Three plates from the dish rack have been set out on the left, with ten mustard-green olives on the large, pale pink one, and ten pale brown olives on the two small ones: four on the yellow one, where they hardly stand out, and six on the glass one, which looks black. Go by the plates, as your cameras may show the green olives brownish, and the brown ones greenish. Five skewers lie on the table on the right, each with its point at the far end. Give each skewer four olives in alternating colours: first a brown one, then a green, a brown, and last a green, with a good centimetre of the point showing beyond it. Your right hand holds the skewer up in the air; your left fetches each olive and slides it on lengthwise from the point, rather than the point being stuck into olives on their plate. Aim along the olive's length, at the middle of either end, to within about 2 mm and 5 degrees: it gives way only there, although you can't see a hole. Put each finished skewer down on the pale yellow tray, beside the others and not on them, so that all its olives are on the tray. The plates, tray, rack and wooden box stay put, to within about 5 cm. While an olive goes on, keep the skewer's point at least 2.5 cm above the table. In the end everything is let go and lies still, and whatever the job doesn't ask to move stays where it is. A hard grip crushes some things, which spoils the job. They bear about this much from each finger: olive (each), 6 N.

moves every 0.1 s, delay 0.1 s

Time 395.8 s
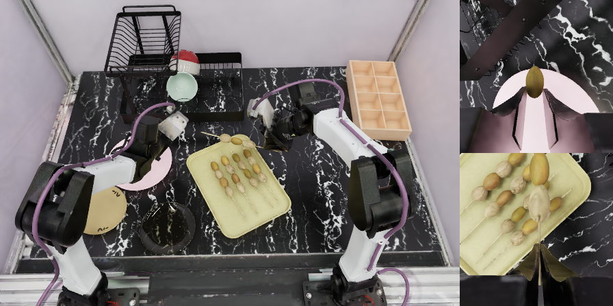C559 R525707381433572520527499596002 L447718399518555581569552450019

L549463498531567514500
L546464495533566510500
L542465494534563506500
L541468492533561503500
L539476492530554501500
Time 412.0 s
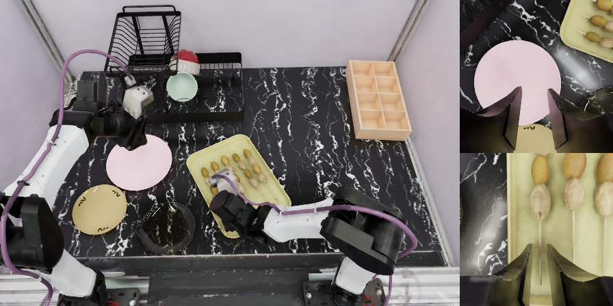C559 R498733342467569564589499546017 L442694384547572551573500432030

R508489494498500497500
R508480493
R505468492499499499500
R503461493500498500500
R511459494499496500500
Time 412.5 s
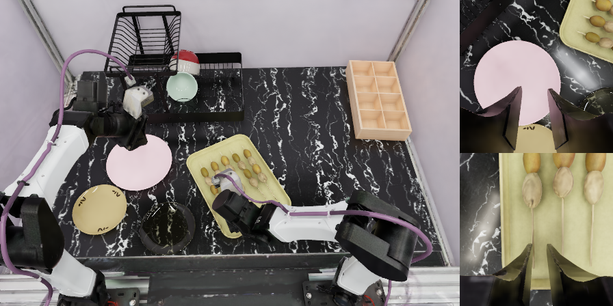C559 R501728340470572563588496547017 L442694383548572551573500432030

R521461495499494499500
R538461502499496499500
R549461510500498499500
R550466515500501500500
R545473514501501500500
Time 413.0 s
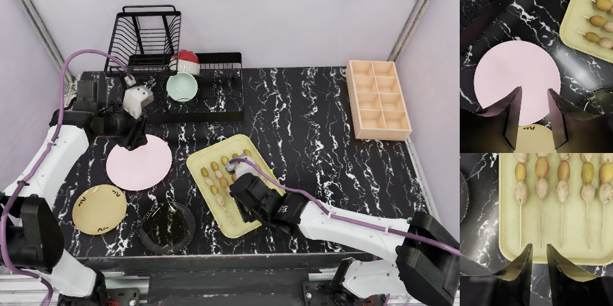C559 R511711342466569564588500548017 L442694383548572551573500432030

R530486507
R519493504499499498500
R508498500
R503499500
R501497502
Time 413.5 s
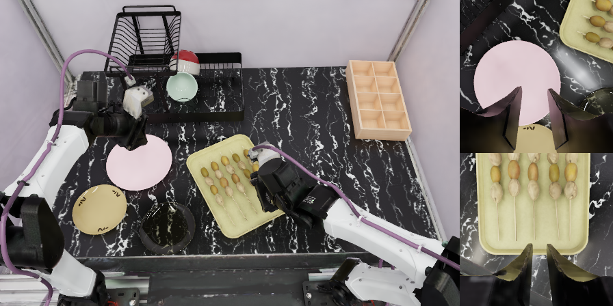C559 R521706344467569564589500546017 L442694383548572551573500432030

R500496503
R500495503
R500495504
R500495503
R499495503
